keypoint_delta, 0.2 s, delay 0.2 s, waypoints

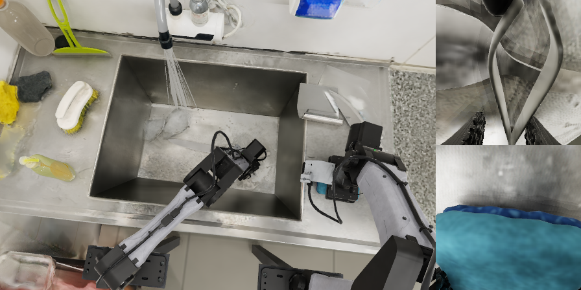R 315 752 92, 16 99 -3, 18 0 98, 64. L 126 1138 195, 26 96 5, 78 -24 58, 32. Camera 1153, 0 97 25, 100 0 0

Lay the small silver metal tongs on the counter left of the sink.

R501500499493499474502501526 L502503500474507485524492522
